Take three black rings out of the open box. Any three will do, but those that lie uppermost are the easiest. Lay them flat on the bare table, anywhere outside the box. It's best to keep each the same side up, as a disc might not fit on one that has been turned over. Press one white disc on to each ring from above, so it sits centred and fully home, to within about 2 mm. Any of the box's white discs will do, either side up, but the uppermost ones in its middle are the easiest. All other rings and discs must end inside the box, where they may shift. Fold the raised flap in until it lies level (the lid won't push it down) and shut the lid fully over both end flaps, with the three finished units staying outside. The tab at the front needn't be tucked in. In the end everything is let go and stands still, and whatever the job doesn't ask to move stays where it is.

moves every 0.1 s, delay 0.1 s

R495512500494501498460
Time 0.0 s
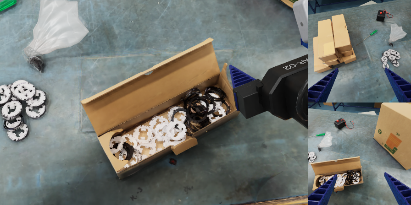C568 R535617317470560574593500538103e585581212 L376618298511560579599499487103e353588182

R490524500489502497460
R486529500486501495460
R486531500485502495475e505498550
R486531501485502495488e502502554
R485531501485501495500
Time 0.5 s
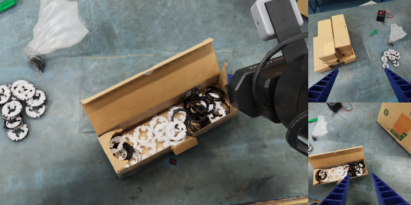C568 R529632316478579557594502533047e585578230 L376618298511560579599499487103e353588182

R487532500485502495500
R489534500484502495500
R491534500484502495500
R493534500485503495500
R496520500491502497500
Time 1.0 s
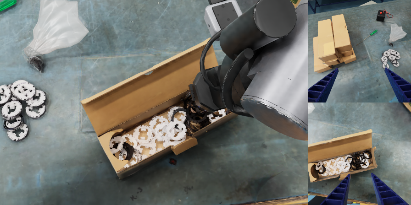C568 R523649316487593534596503529047e580578253 L376618298511560579599499487103e353588182

R498518500492502498500
R498521500490502497500
R498523499490501497500e486500522
R499513500494501499500e492497511
R500509501496501499500
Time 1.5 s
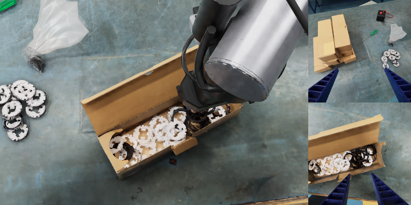C568 R522658316491598520596503527047e575580265 L376618298511560579599499487103e353588182

R499510501495501498500
R500512499495501498500
R501510500496501499500
R501508500497501499500
R500506499497501499500
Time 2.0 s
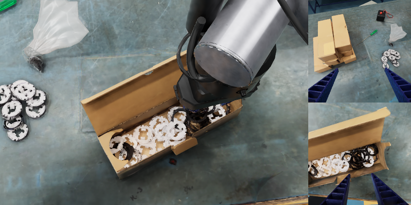C568 R521662316494599514597503525047e572581269 L376618298511560579599499487103e353588182

R500506499497501499500
R500506500497500499500
R500506499497500499500
R501505499
R501503500
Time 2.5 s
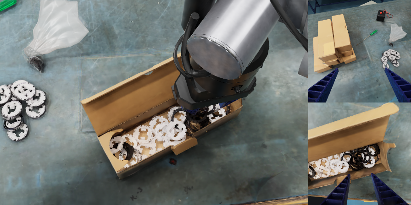C568 R521665316495599510597502525047e570582272 L376618298511560579599499487103e353588182

hold
hold
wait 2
R496504507500503500500
R493507515500505499500
R494513514500503499500
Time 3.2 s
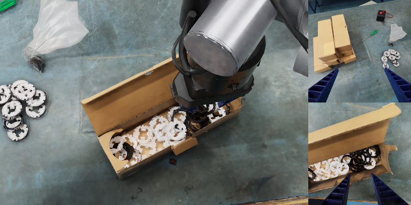C568 R520667319496599510598502521047e569583274 L376618298511560579599499487103e353588182

R496519510500502499500
R499518504
R500515501
R501510501
R500507500
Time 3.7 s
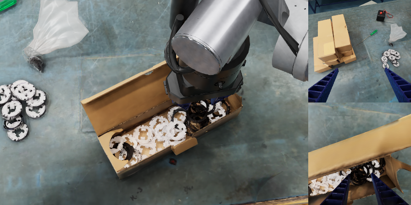C568 R519674321497599510598501520047e566585278 L376618298511560579599499487103e353588182

R500503500
hold
R500501500500500500484
R500501500500500500484
R500500500500500500492
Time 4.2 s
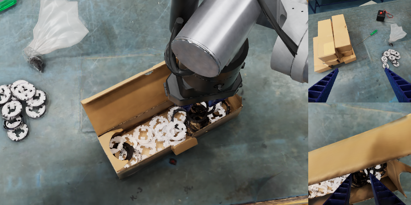C568 R519675321497600509598501519037e566586278 L376618298511560579599499487103e353588182

R500500500500500500495
R500500500500500500495
R500500500500500500495
R500492500500500500505
R500485501
R499477502
R500474502
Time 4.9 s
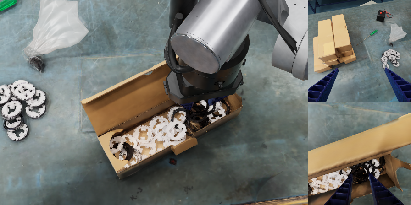C568 R519672321497600509598501520037e566585278 L376618298511560579599499487103e353588182

R500483503
R500494502
hold
hold
R500499487502497501500
R499499475505493502500
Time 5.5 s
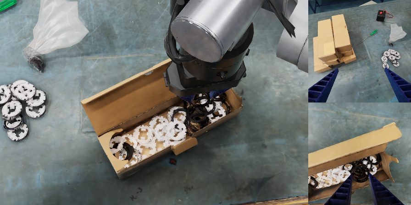C568 R519666320496599510598501521037e568582274 L376618298511560579599499487103e353588182

R498500467506491502500
R498501464506490502500
R499500468505491501500
R498502467505491501500
R498504466506491502500
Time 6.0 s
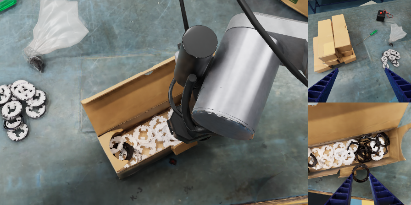C568 R518667304491598520593501536037e576581263 L376618298511560579599499487103e353588182

R498505464505491502500
R499516470503495501500
R499527476
R500522483
R500518491
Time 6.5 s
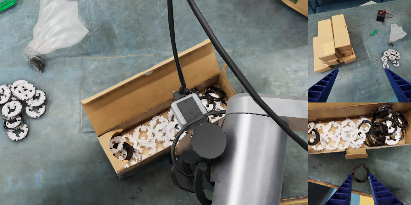C568 R518675291488596523590501543037e581582256 L376618298511560579599499487103e353588182

R500520497
R500517496
R500510496
R499505497
R499503498
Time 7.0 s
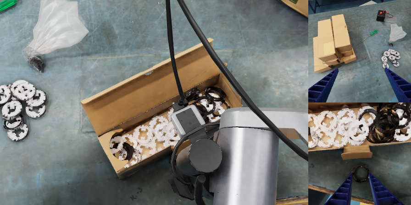C568 R518681291488596523590501543037e580584259 L376618298511560579599499487103e353588182

R499501498501500500514
R500501499501500500511
R500501499501500500506
hold
hold
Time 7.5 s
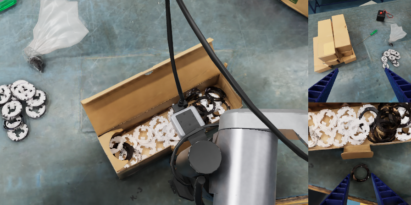C568 R518681290488596523590501543047e580583259 L376618298511560579599499487103e353588182

hold
R499492500500498499500
R499485502498496499500
R493475510496493499500
R490470516495492499500
R480469523495490499500
R474472527494489499500
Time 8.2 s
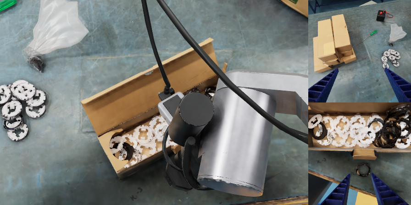C568 R513670293488599511583504555047e576581264 L376618298511560579599499487103e353588182

R474476526495490500500
R478480523495492499500
R488489513497496499500
R495495506
hold
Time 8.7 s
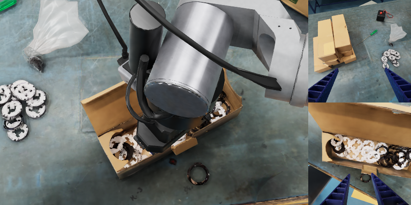C568 R504663301488599502576508565047e565580276 L376618298511560579599499487103e353588182

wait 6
R491502507
R481505513
R475511517
R475516518
R483513512
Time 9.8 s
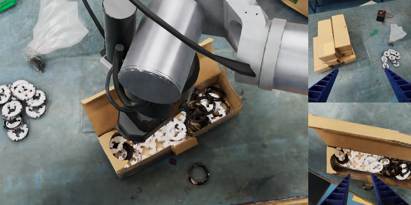C568 R495666307488599503575508565047e559582282 L376618298511560579599499487103e353588182

R493520506
R497529504
R500529500
R500522499
R501513499
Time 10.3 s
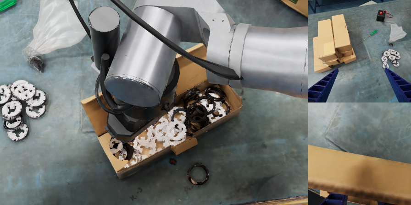C568 R492677309488599503576508565047e554587286 L376618298511560579599499487103e353588182

R501508499
R501505500
R501504500
R501502500
hold
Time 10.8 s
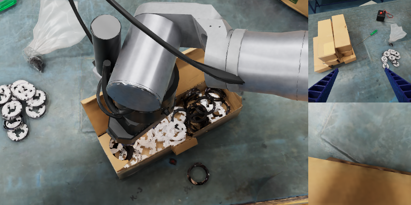C568 R492679309488599503576508565047e554588287 L376618298511560579599499487103e353588182

R501502500500500500481
R501502500500500500481
R501501500500500500490
R501501500500500500493
R501501500500500500493
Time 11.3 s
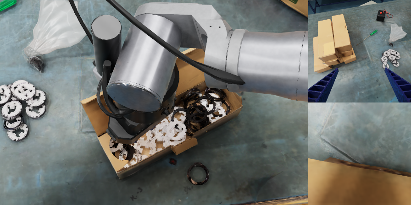C568 R492680309488599503576508565036e554588286 L376618298511560579599499487103e353588182

R501501500500500500493
R501494499
R501487499
R500478498
R499473499
R499473499
R499474499
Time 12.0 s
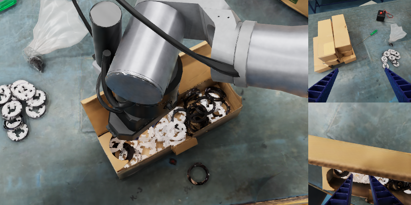C568 R493670308488599502576508564036e556585285 L376618298511560579599499487103e353588182

R499484499
R499494500
R499498499
R499498500
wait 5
R509500493502501500490
R518499487504501501490
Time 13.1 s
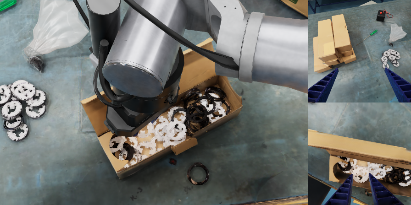C568 R494666307488599504577507564036e559582282 L376618298511560579599499487103e353588182

R525500481505500501490
R528501478505500501490
R520501483
R519502484503500500490
R520502484504500500490
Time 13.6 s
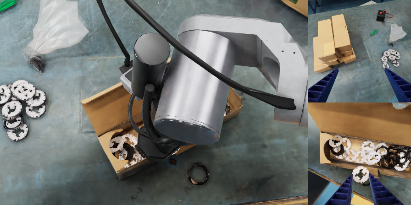C568 R506665300486598512577503564036e570580270 L376618298511560579599499487103e353588182

R520503482503500500490
R514502487
R512504489502500500490
R510505492
R508505491501500500490
